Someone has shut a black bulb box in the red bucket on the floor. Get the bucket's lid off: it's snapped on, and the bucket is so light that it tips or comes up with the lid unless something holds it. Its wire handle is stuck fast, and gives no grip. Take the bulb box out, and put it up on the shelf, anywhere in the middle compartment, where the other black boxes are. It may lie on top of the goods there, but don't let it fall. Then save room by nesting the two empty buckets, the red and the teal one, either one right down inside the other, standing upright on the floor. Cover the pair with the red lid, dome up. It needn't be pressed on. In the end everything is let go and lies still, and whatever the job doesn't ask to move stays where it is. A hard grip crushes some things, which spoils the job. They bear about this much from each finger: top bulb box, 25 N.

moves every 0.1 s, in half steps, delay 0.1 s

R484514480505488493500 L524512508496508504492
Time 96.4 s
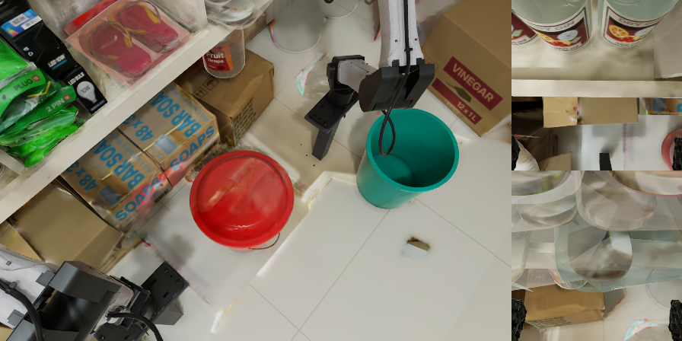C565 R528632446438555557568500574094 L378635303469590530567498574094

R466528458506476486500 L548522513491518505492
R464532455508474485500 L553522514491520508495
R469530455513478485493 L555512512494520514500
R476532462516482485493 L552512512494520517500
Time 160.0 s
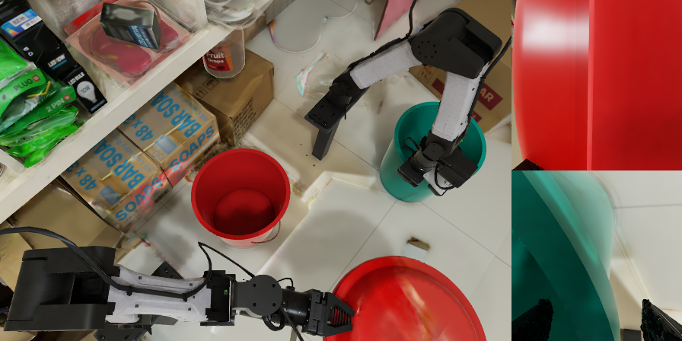C565 R617737362515598516428522434050 L544660258597511480489599503042

R497500500500500500460
R499500499500500500480
R497502500500500500491
R504500507504500496493
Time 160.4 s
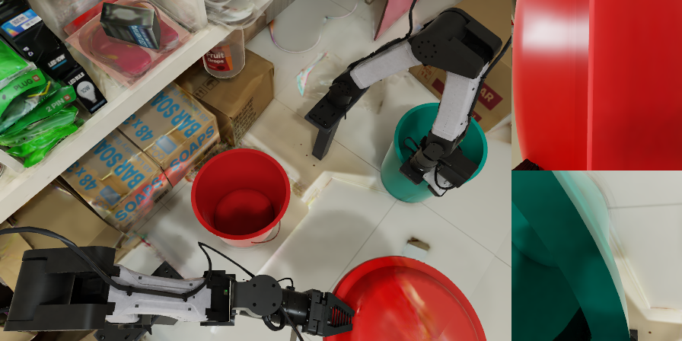C565 R616738361512598514427518434008 L544660258597511480489599503042

R507498510506500495493
R508498512507498493494
R509498510507498493494
R509498510507500493494
R509498510507500493494
R508498509506500495494
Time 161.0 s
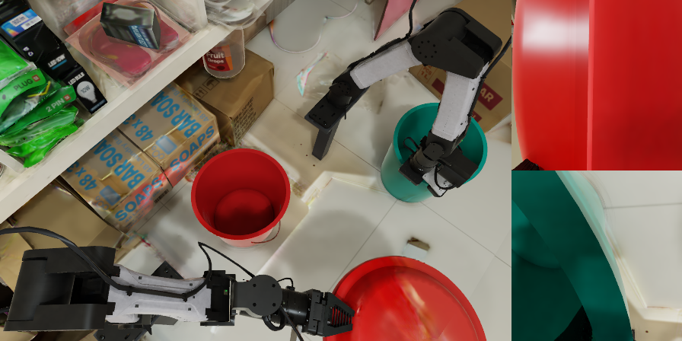C565 R616738360512598513427517434007 L544660258597511480489599503042

R507498510506500495494
R504496504
R503494497
R503494492
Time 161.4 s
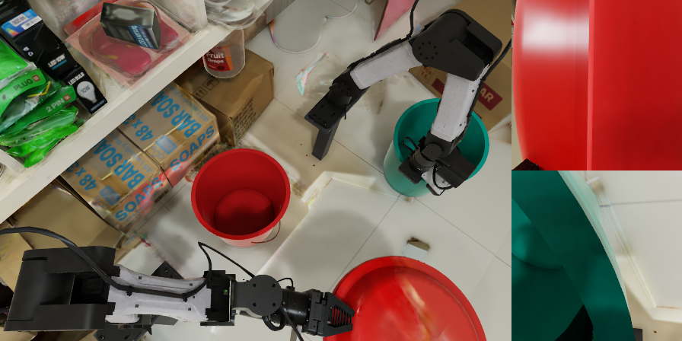C565 R617738363514597517428522434007 L544660258597511480489599503042

R503494492
R503494492
R503494492
R502494490
R503494492
R503494492
R505494493
R503496492
R503496492
R502496493
R503496494
R502496496
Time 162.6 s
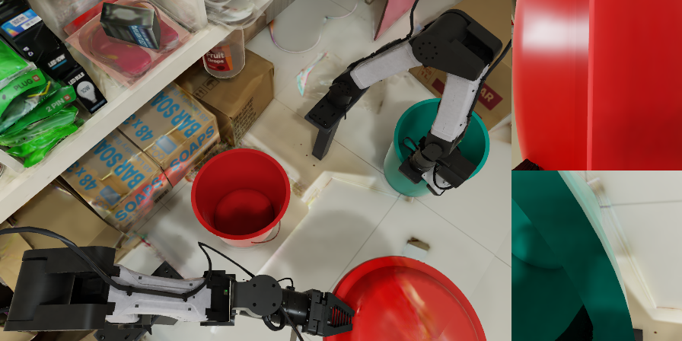C565 R617738362514598517428522434007 L544660258597511480489599503042

R502496496
R502496496
hold
hold
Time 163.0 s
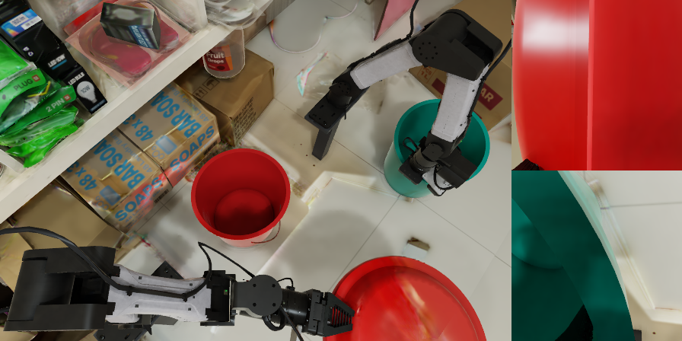C565 R617738362514598516428521434007 L544660258597511480489599503042

hold
hold
hold
hold
hold
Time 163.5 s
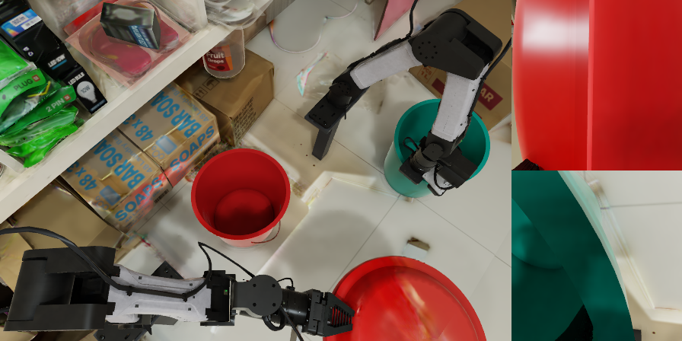C565 R617738362514598516428521434007 L544660258597511480489599503042

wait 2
R468468489495512507494
R434436476490526512494
R405410468488540516494
R381408468489548521494
R368426480499554523494
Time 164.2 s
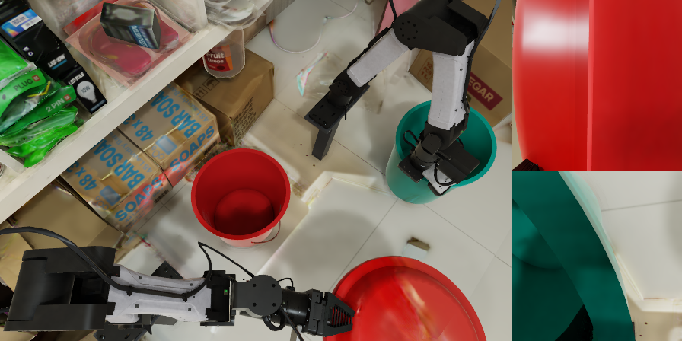C565 R611725356515599507421516441007 L544660258597511480489599503042

R362442494509554522494
R360450504516556518494
R364452506516554515494
R372448506515554511494
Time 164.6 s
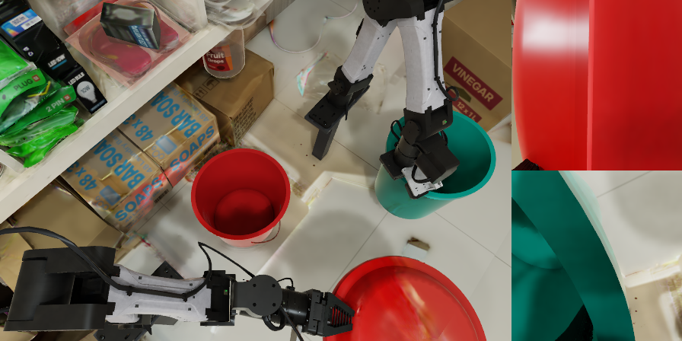C565 R592712349512599501407512465007 L544660258597511480489599503042

R383442499512552508494
R388436494510550505494
R393430490508550503494
R394430494508548503494
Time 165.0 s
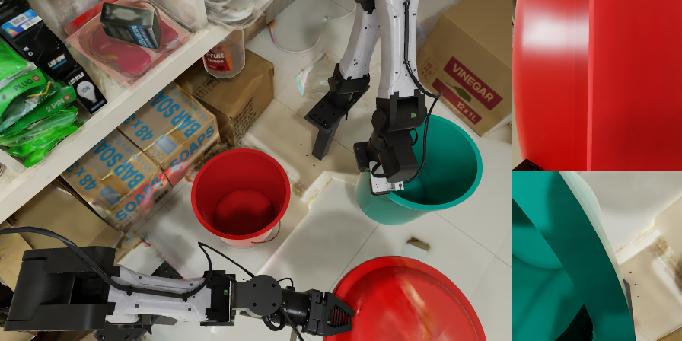C565 R575703348511599503401511492007 L544660258597511480489599503042

R395430504511548503494
R399430517513546502494
R400430527513546502494
R402424536508546500494
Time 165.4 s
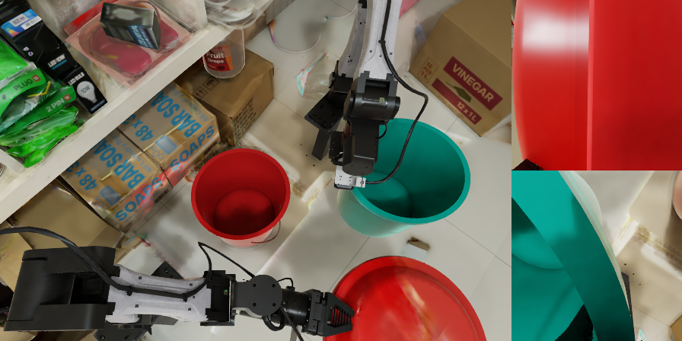C565 R557691345512599499403511521007 L544660258597511480489599503042

R406420540506546500494
R415420546504546499494
R422422548501546499494
R433434545501546499494
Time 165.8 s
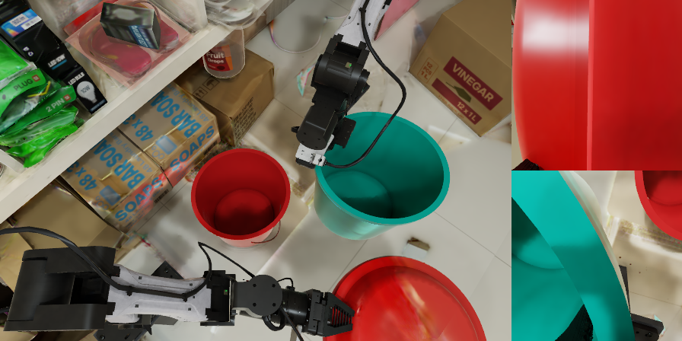C565 R540678349511599495413512547007 L544660258597511480489599503042

R440444541500546497494
R446460530502548496494
R447470522502552496494
R446482512503554497494
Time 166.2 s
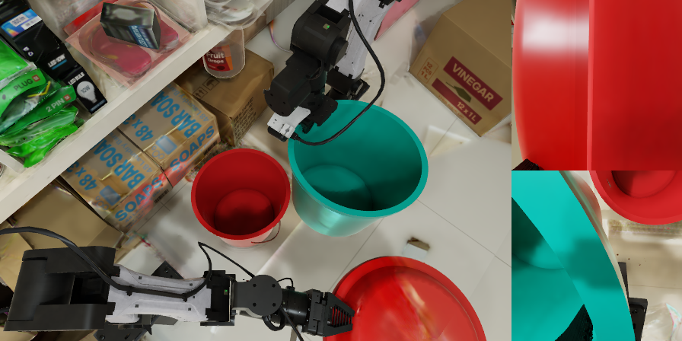C565 R528667356508599491428512569007 L544660258597511480489599503042

R443492503503556497494
R442502502504558496494
R441510500506560495494
R440510503507562496494
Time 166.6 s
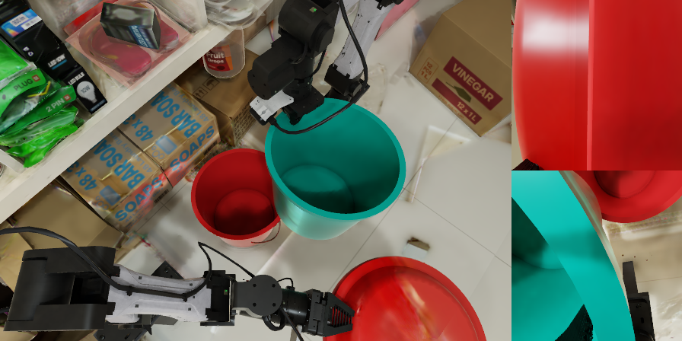C565 R521664359506599489448512585007 L544660258597511480489599503042

R442508505506562497494
R443506509507562499494
R444506513507564499494
R445508518507564499494
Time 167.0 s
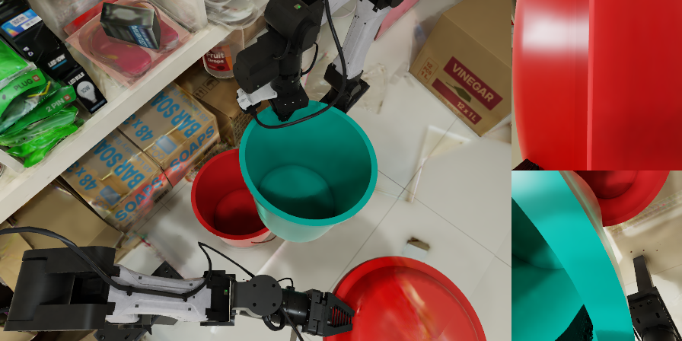C565 R515664361505599489474512596007 L544660258597511480489599503042

R447510519506564500494
R445512520506562503494
R445514520506562503494
R445518520504560504494
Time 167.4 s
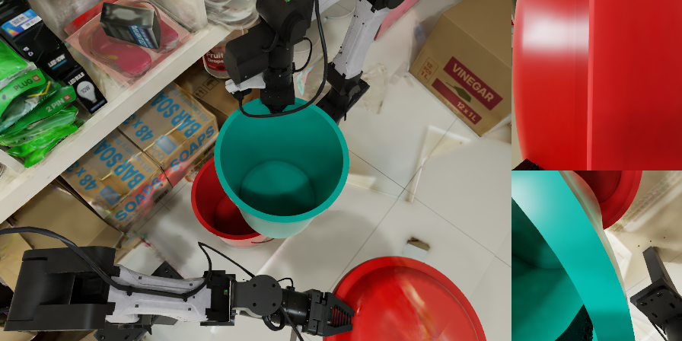C565 R511664365504599489502511599007 L544660258597511480489599503042

R447520519504554504494
R451524515505548506494
R457522507505534506494
R459526505504528507494
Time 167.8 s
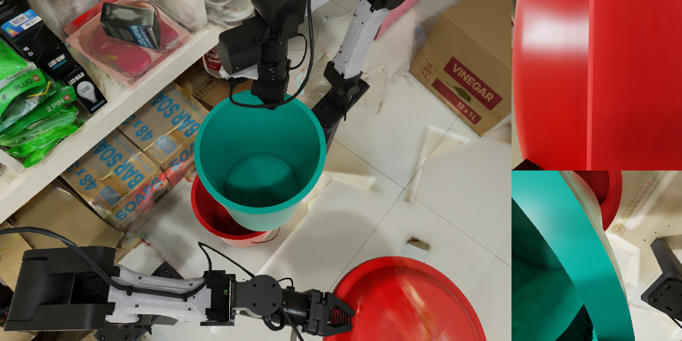C565 R508664369503599489525510596007 L544660258597511480489599503042

R456528508504528507494
R453530511504530507494
R450528511504532510494
R450528508504528510494
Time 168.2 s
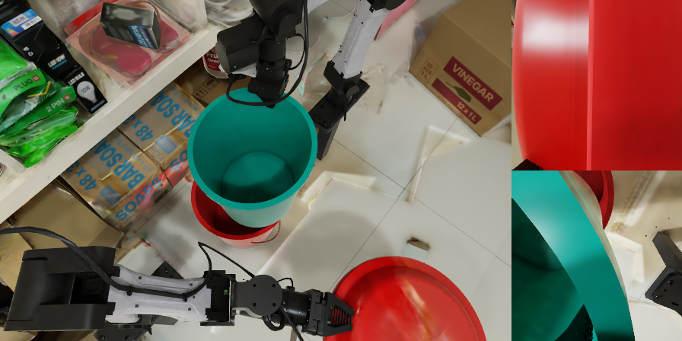C565 R508665371504599490534508594007 L544660258597511480489599503042

R452526504504522510494
R455522501504516510494
R458522498505510512494
R458522498505508512494
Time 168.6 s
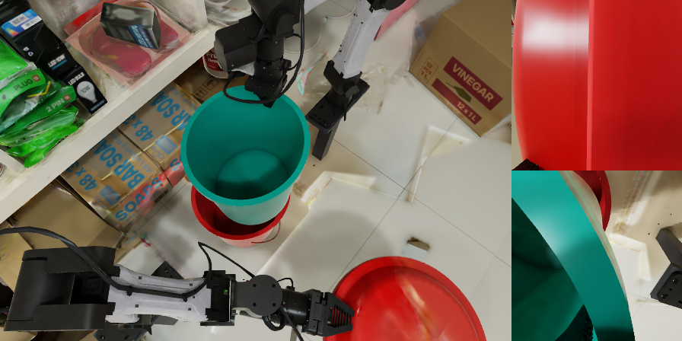C565 R507666372503599490542508590007 L544660258597511480489599503042

R458522498505508512494
R459522500504508510494
R460520498504506510494
R468514497502504509494
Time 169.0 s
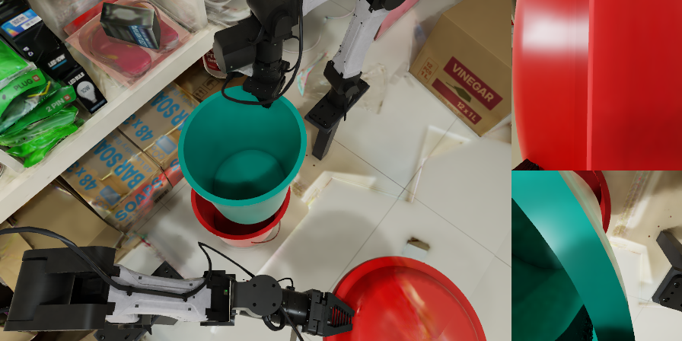C565 R505667372502600491544507589007 L544660258597511480489599503042

R476506498500502508494
R486500497498502507494
R493498498
hold
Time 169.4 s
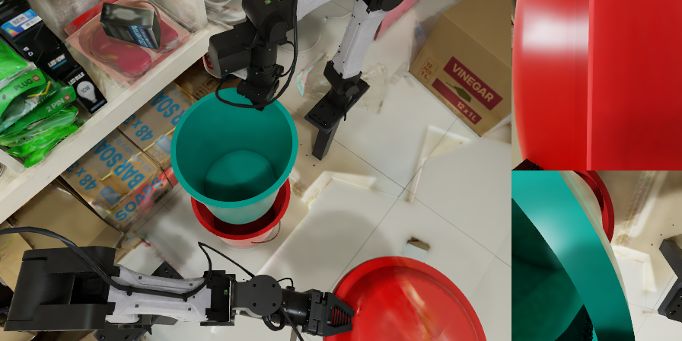C565 R501669372498600492545508589007 L544660258597511480489599503042

hold
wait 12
R503514497
R503530494
R502546493
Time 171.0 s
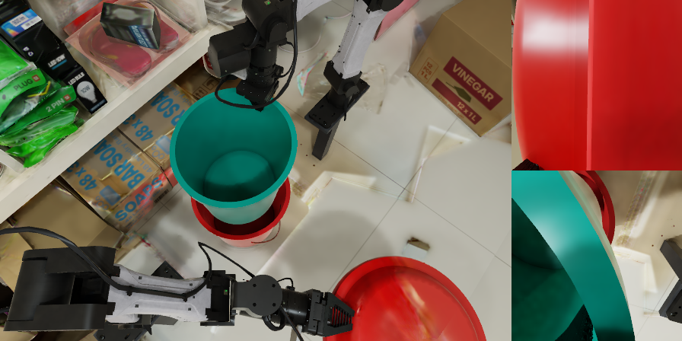C565 R502670372499600492546507589007 L544660258597511480489599503042

R496550490
R488552487495498507494
R482554487495498510494
R481570485495498510494
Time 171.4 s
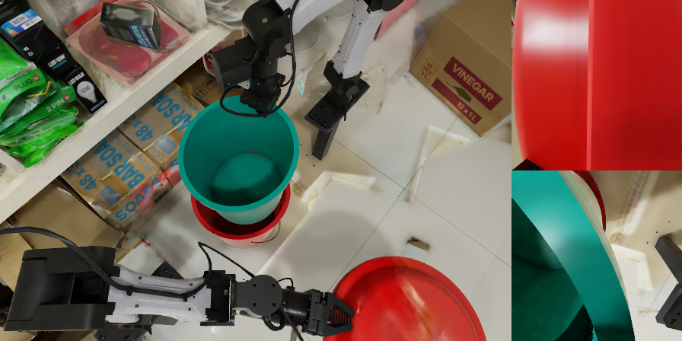C565 R504677373502600494546504589007 L544660258597511480489599503042

R478598482495498507494
R471604480
R464628476
R461652473
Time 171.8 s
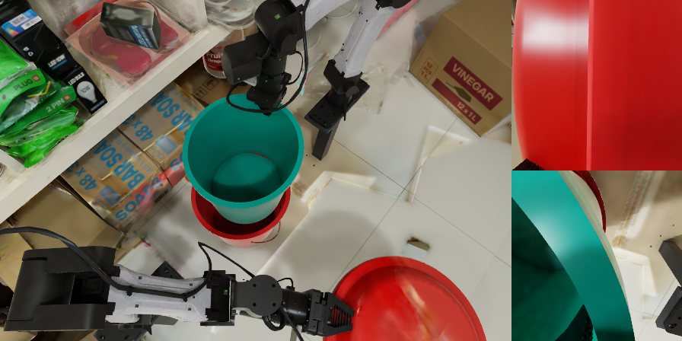C565 R506678374497600492546509588007 L544660258597511480489599503042

R500500500500500500494
R500500500500500500494
hold
hold
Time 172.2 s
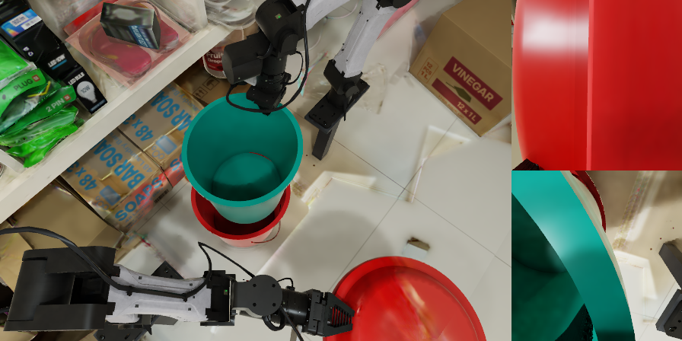C565 R506678375496600492546509588007 L544660258597511480489599503042

hold
R500494500
R500484500
R495482494
R488480487
R488480487500500497494
R480486481
R481490479
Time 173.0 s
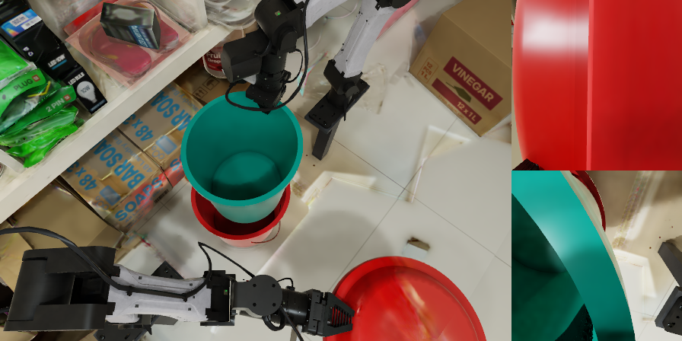C565 R505676375496600492546508588007 L544660258597511480489599503042

R483492478500498497494
R483492478
R483492475497498497494
R481492474
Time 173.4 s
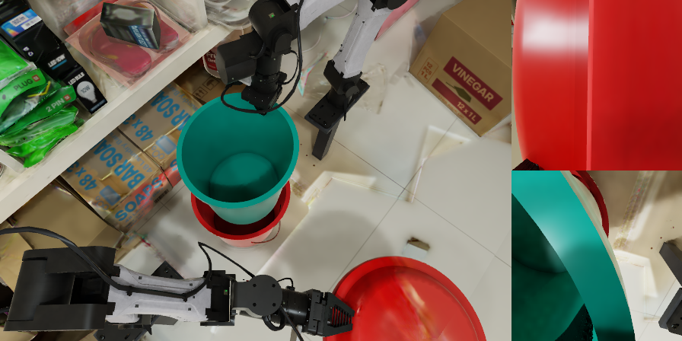C565 R503676373497600493547508588007 L544660258597511480489599503042

R485492475
R490492477
R494492479
R495492480
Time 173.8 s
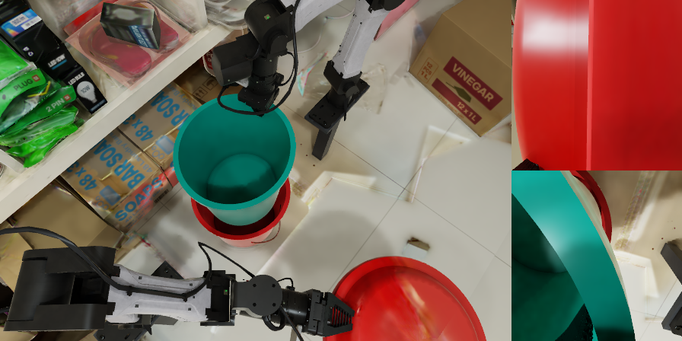C565 R502676373497600493547507588007 L544660258597511480489599503042

R495492480
R495494480
R495494483
R500498489
R500498494
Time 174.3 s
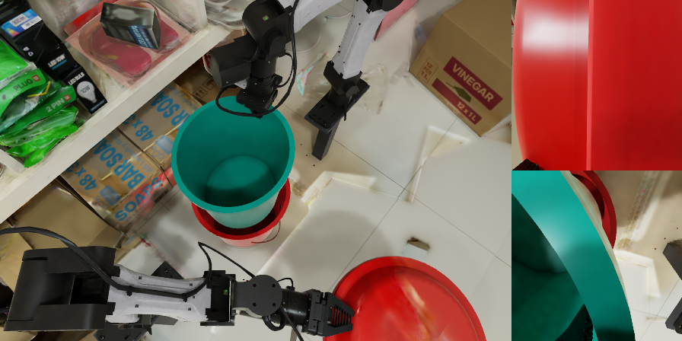C565 R501675371498600492546508588007 L544660258597511480489599503042

hold
hold
hold
hold
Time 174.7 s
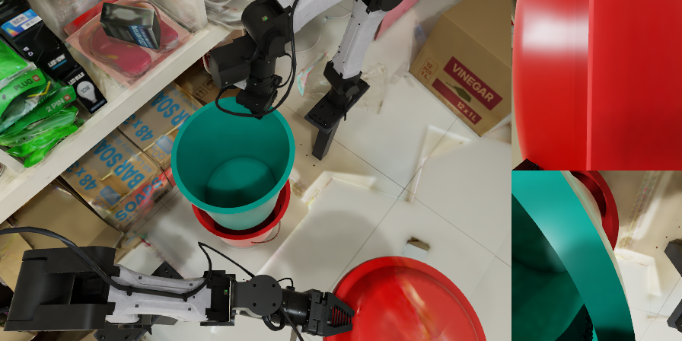C565 R501675370498600492546508588007 L544660258597511480489599503042

R500506500
R496510498
R496516498
R496522498
R496526498
R497532500
R497540500
